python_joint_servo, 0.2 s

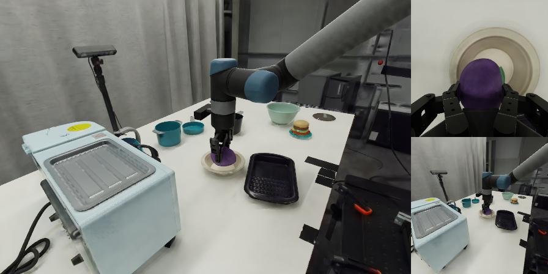R joints -196 -69 108 -128 -90 -20, 572 -23 77, 0 0 -100, 6 -100 0, 52. Camera 288 501 446, 50 -74 -45, -84 -54 -3
arm.servo_j([-3.420, -1.210, 1.879, -2.236, -1.570, -0.342])
arm.gripper.move(0.052)

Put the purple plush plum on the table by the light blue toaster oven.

arm.servo_j([-3.359, -1.289, 1.884, -2.164, -1.570, -0.282])
arm.gripper.move(0.011)
